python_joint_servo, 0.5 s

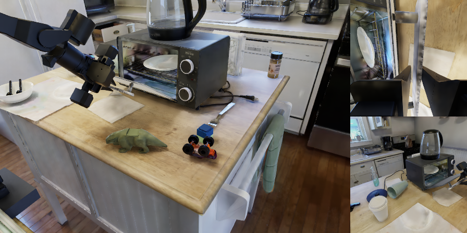R joints -6 82 50 -16 -1 89, 379 -36 112, 66 -6 -75, -75 6 -66, 14. Camera -68 -550 405, 71 46 -53, 52 -85 -4
arm.servo_j([-0.102, 1.426, 0.865, -0.288, -0.010, 1.556])
arm.gripper.move(0.014)

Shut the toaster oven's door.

arm.servo_j([-0.103, 1.485, 1.037, -0.419, -0.012, 1.557])
arm.gripper.move(0.015)
